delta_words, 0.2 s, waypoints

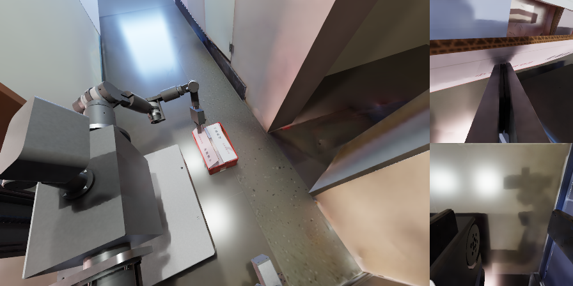R 163 713 -142, 0 100 0, 37 0 -93, 86. L -110 882 599, 8 84 -54, 42 -52 -74, 0. Camera 1072, -1 87 50, 100 1 0

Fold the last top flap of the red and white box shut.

R right 0 tipaway 0 L right 5 down 10 away 5 tipaway 0
